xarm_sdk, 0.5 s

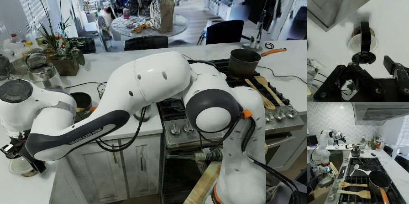R 620 415 195, 45 9 -89, -21 98 -1, 56. Camera 0 452 769, 49 -58 -65, -77 -64 0
arm.set_servo_cartesian([620.1, 415.2, 195.1, -179.6, 27.2, -167.6])
arm.set_gripper_position(540)

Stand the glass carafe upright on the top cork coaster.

arm.set_servo_cartesian([600.0, 407.9, 196.3, -180.0, 25.3, -166.2])
arm.set_gripper_position(538)
